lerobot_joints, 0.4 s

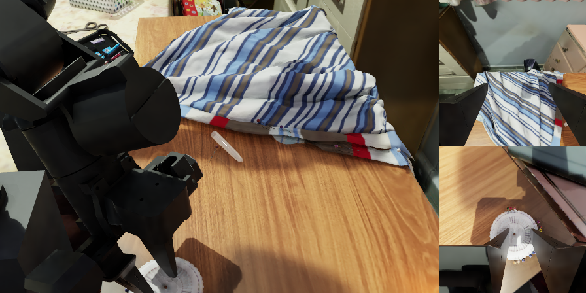R joints -24 69 26 -18 6 9, 228 -293 23, 39 -29 -88, -57 -82 2, 29. L joints -1 69 73 -43 1 -1, 352 163 288, 78 -2 -62, -1 -100 2, 86. Camera 269 -542 406, 6 76 -65, 100 -7 1
{"right_j1.pos": -24.4, "right_j2.pos": 69.3, "right_j3.pos": 25.8, "right_j4.pos": -18.1, "right_j5.pos": 6.0, "right_j6.pos": 9.1, "right_grip.pos": 34, "left_j1.pos": -1.0, "left_j2.pos": 68.8, "left_j3.pos": 73.5, "left_j4.pos": -43.0, "left_j5.pos": 0.5, "left_j6.pos": -1.2, "left_grip.pos": 100}

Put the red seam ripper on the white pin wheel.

{"right_j1.pos": -2.8, "right_j2.pos": 74.7, "right_j3.pos": 41.3, "right_j4.pos": -42.3, "right_j5.pos": 13.2, "right_j6.pos": 50.4, "right_grip.pos": 33, "left_j1.pos": -1.0, "left_j2.pos": 68.8, "left_j3.pos": 73.5, "left_j4.pos": -43.0, "left_j5.pos": 0.5, "left_j6.pos": -1.2, "left_grip.pos": 100}
